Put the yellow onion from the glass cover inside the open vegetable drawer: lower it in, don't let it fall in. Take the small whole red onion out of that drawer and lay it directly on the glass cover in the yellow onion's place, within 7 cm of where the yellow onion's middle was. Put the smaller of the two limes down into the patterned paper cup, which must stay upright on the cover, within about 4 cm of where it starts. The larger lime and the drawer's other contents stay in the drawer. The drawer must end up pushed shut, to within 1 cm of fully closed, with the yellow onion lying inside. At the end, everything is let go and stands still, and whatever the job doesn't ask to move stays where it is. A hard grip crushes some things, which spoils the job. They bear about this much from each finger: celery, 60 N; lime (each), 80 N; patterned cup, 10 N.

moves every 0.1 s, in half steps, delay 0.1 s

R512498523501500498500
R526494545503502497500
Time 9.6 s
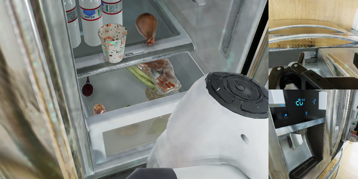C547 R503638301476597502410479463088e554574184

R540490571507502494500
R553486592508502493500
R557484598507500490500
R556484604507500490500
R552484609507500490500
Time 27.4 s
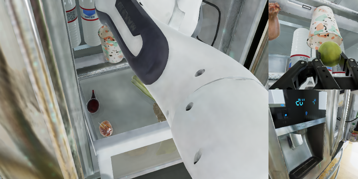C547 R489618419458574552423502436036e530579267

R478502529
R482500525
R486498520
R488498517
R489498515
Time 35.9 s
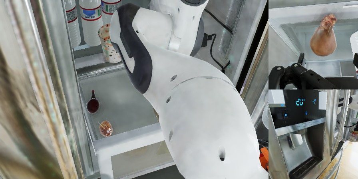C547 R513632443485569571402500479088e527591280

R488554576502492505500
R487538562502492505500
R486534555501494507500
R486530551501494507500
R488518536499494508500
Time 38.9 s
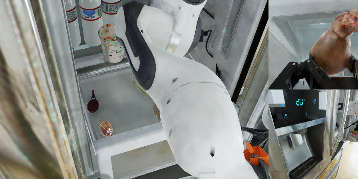C547 R513635454481568571403498476057e529605291

R506480472
R506486476
R505484480
R506480481
R506480483
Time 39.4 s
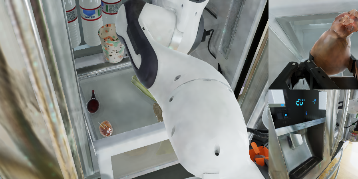C547 R513634452481568570403498476057e529601288

R506486487
R506498492
R505506498
R503508503
R502506505
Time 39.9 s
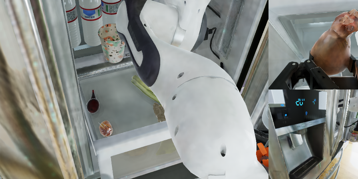C547 R513631449481569570403497476057e529597286

R501502507
R501498507
R501498507
R499498506
R499498506
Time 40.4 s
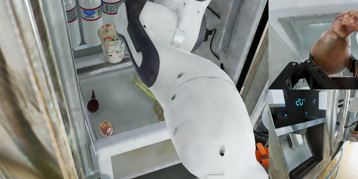C547 R514632449481569570403498476057e529597285

R499498506
R499498506
R498500479494500499490
R497500453487502499490
R498500422481504498490
R498502394475504497490
R500502375470506498490
R504504361469506497490
R506508356467506496490
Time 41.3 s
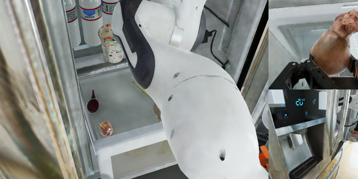C547 R512631441483574566403498477057e528591280

R505512353467506496490
R506514380472506498490
R503526383472506498490
R502538384471506496490
R501548377468506494490
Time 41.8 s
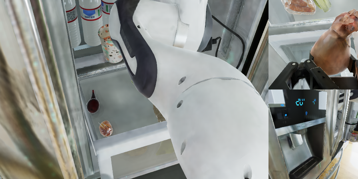C547 R512631424485582555402496479057e528581269

R493566389469506495490
R490580405471506496490
R489592418474506495490
R495570438480506495490
R495572452482506496490
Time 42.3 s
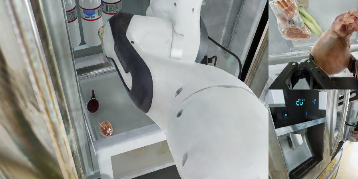C547 R510643411487590543402495482057e528577264

R494576464485506495490
R492588470483506494490
R493572477487504494490
R491576487489504495490
R491580496491504496490
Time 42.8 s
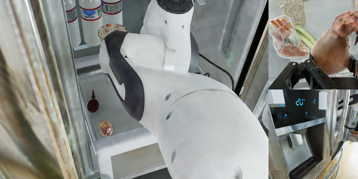C547 R508657407489593535402494483057e526579266

R489584500493504497490
R488592508495504498490
R484596515
R486588516
R486586520
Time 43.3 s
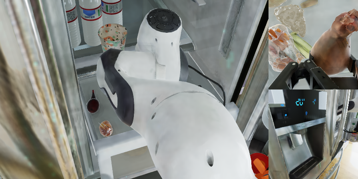C547 R507672409491594532401496484057e524584271

R487586525
R487574525
R488568527
R488562527
R490542522
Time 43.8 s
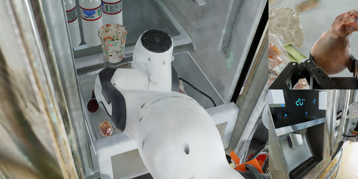C547 R505687412492594532401497485057e521590278

R493524516
R493508510
R492498507
R492500503
R493502501
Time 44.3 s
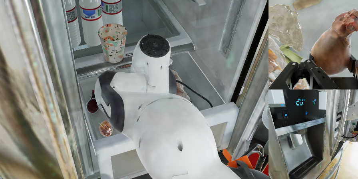C547 R505691414492594532401497485057e521593280

R496504500
hold
R498502499497500501514
R498500499497500501514
R497500497498500499514
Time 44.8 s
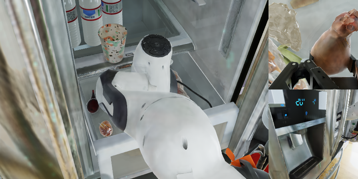C547 R504691415491594532401495486060e522593281

R500500496498500499507
R501504494
R501504494
R501504494
R500502496
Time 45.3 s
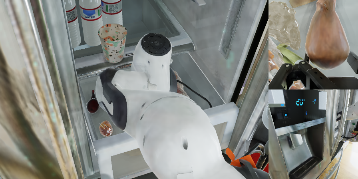C547 R504691415491594532401495485071e522593281

R502502496
R502502496
R502502496
R504476486
R508450477
R511418466
R514392454
R499390445497498507500
R481400441493494516500
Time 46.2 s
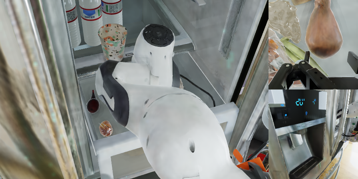C547 R504682413489594531401494485071e523590278

R455436449487488529474
R430468460484484541474
R419490474483480547478
R417498489485478548488
R412502500488480550500
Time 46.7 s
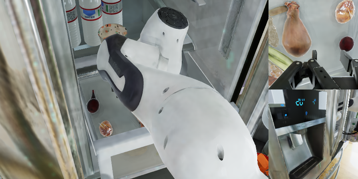C547 R493672404468593520406472481046e526585274

R411506508491480549500
R437506513495486535500
R453520512504492524500
R463528509510498518500
R465530504513502515500
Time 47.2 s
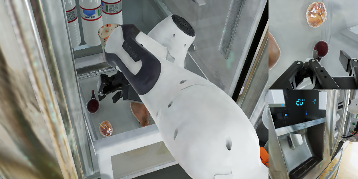C547 R479674402446583510418449475045e529590279

R473532501515504511500
R486528498513504506500
R495524496512504503500
R502518496512504503500
R502516496512506503500
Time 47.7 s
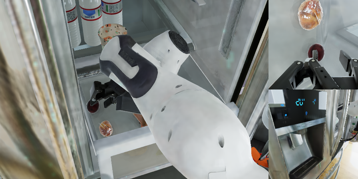C547 R473679402441579514421445473045e528590280

R502516495513506501500
R503516493511506500500
R504514491511506500500
R506508492511504500500
R510502492509504500500
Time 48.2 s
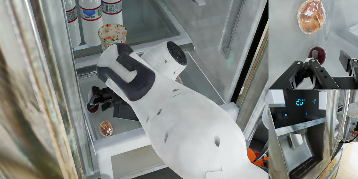C547 R471683402440578518421445473045e528590280

R512498492507502499500
R514494493507502499500
R513492495507504499500
R514494493507504499500
R512494492
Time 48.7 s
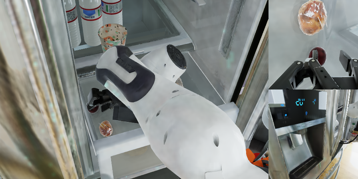C547 R471683402440577520421445472045e528590279

R508496493
R504498495
hold
hold
R498502504
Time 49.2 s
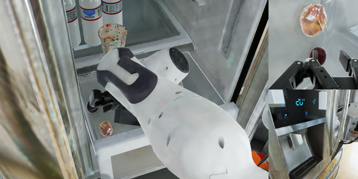C547 R473683400440577522420446472045e528588277

R498502504
R498502504
R498502504
R498502504
R498502504
R500502504
R500502504
R497508512496506500506
R493512521492512503506
R489520530489522506500
R483524538486528507500
R478526543484530506500
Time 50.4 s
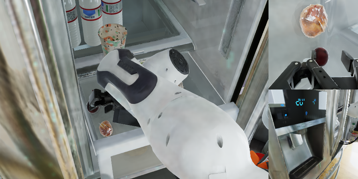C547 R473684401440577523420444478051e528589278

R476528544482530505500
R476524544484530506500
R478522543485528504500
R484516535490520502500
R488514532490516502500
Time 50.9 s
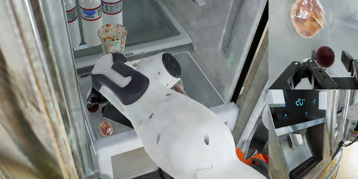C547 R470688406441577526420440496051e526593281

R489512530493516501500
R490512531490516502500
R489512530490518502500
R487514529491516500500
R487514529493516501500
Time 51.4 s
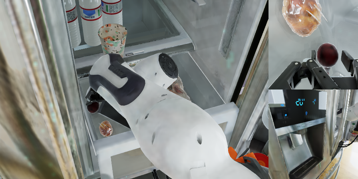C547 R469690409442577527421438505051e525595283

R489510524494512499500
R491508520496508500500
R494504517496506498500
R495502515
R494502513
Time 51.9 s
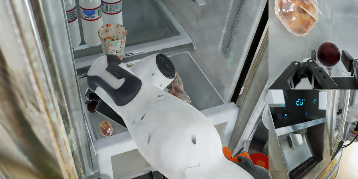C547 R468691411442577528422438510051e524597285

R495504511
R494504508
R496504505
hold
hold
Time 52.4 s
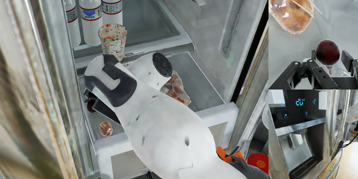C547 R467692412443577529422438512051e522598285

hold
R502500496
R502500496
R500500496
R502500496
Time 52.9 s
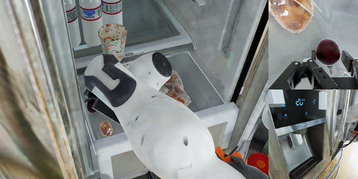C547 R467692413443577528422438512051e522599285

hold
hold
hold
R503498499500500500460
R503498499500500500460
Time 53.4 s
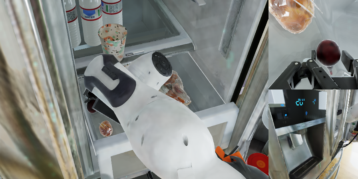C547 R467692412444578528422439512049e522599285

R501498498500500500460
R501498498500500500462
R501498498500500500465
R501498498500500500465
R501498498500500500465
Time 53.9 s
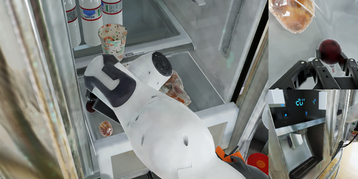C547 R467692412444578528422439512036e522599285

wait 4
R502494495502496501490
R505490489504492500490
R507488484507486499490
R507486479510484498490
R508482473511480496490
R508478468511478496490
R508468464513472495490
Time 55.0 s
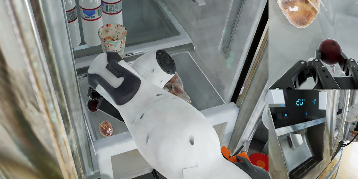C547 R469690412443577527421440505036e524597285

R509460465516470494490
R510454463519468493490
R511452461519466493490
R517450457518464490490
R523448453517464488490
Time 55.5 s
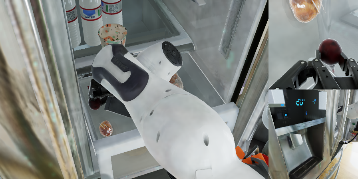C547 R471682408441577524419443486036e526593281

R542442440511466476490
R558436430509470467490
R579424428507476459490
R592414428508482458490
R598404443512492464490
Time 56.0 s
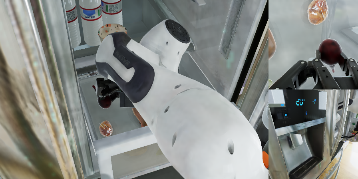C547 R481671401452586518415460467035e529585274

R600400460518502471490
R601402476521508479490
R602404489523514482490
R595410499526516486490
R588414505528516486490
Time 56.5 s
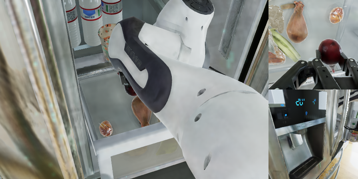C547 R502651397469591528408479466035e532575261

R566432504524512491490
R549446503519510491490
R524470500513506495490
R506486501510502498490
R496496500507500499490
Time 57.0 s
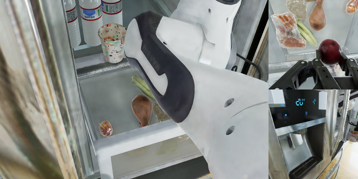C547 R515639398477589539405488471035e535571253

R493500501506500501490
R492500503506500501490
R492498503506500501490
R493498501
R494498499
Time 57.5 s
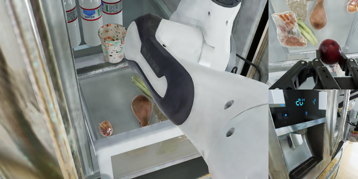C547 R514640399477588541405489471035e535571253

R496498498
hold
hold
hold
hold
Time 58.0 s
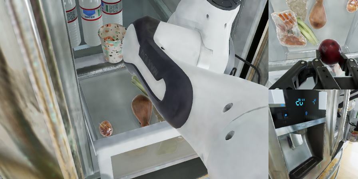C547 R514639398478588542405489471035e535570252

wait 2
R498494530504500500490
R499486556508502497490
R499482585511504496490
R497480608511504494490
R497482622511506494490
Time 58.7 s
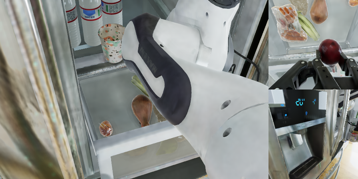C547 R514637403478586545405491472035e534571254

R499488603507506494490
R500490606507506494490
R501488610510508493490
R501486619510508492490
R503490600508508493490
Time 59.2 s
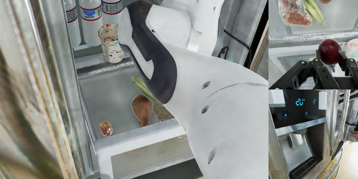C547 R513633417480583551404494473035e532577265

R503502605508508493490
R503512609508508493490
R503516614508508493490
R504534616506508492490
R504550616505506494490
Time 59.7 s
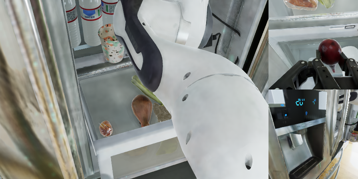C547 R512633432483580557403497475035e530587276

R507554602502506495490
R510560579500506496490
R511562558500506496490
R514544537497504497490
R514526526
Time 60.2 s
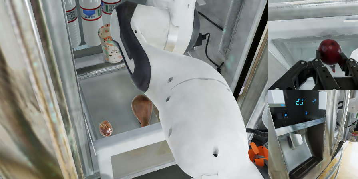C547 R511643445485579559403499476035e528600287

R515508520
R516508514
R517510512
R515510511
R513508510
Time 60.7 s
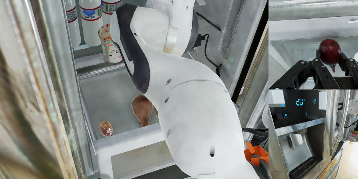C547 R511644447485579559403500476035e528602289

R509506509
R506504505500502500514
R505504504500500500512
R502502501500500500512
R498500499500500500505
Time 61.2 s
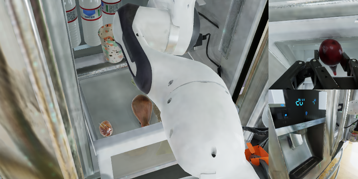C547 R513645448487580558403500478044e529605291

R493492497
R493490497
R493490497
R494492495
R495496496
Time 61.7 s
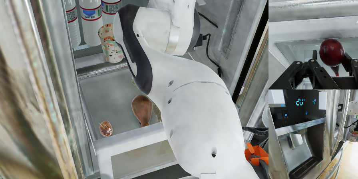C547 R513645448487580559403500478047e529606291

R496498494
R498498495
R501480483
R505464469
R512442450
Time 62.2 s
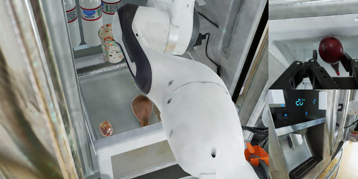C547 R512644448486580559403500478047e529604290

R515428432
R519422423
R520424417
R519444423
R520460432
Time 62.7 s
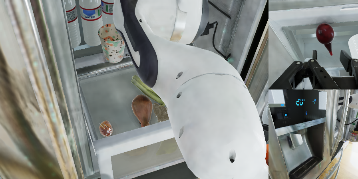C547 R513628440486579560403500478047e530594283

R516486450
R513504466
R512514479
R511518485
R509514489
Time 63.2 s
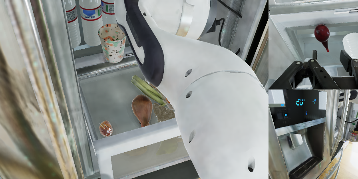C547 R515624434486579559403499478047e531587277

R509508491
R504500495
R503496499
R500496500
R500498504
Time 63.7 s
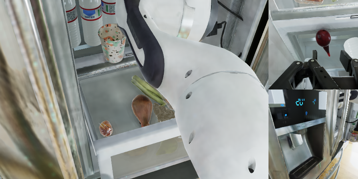C547 R516625433487581558402500478047e530586276

R500498504
R499500506
R498500504
R498500504
hold
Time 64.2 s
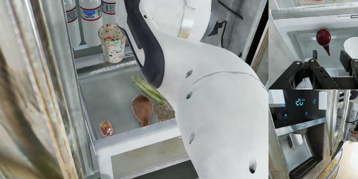C547 R516625433487580558403500478047e530586275

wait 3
R500506476499500502460
R501512450497500503460
R501518421495502506460
R499516396492502507467
R499516381491502509477
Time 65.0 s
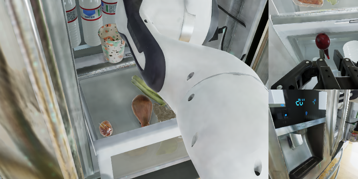C547 R516627429487580558402499478018e531583272

R498510403492500507487
R500512399494502508500
R498514398493502510500
R498520389493502510500
R496514408493502510500
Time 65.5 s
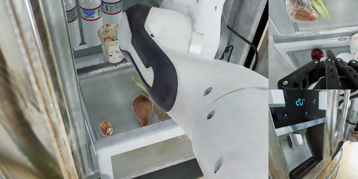C547 R517630414485582555402496479000e533574259

R495512405493502510500
R494512401495504511500
R493514394494504513500
R494508412495504511500
R493508409494504513500
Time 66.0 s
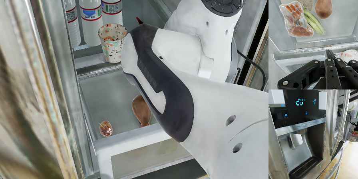C547 R517633398483584552402493479000e536568247

R495508405494506513500
R496510397494506513500
R496506417497506512500
R498504413498506510500
R501504410498506510500
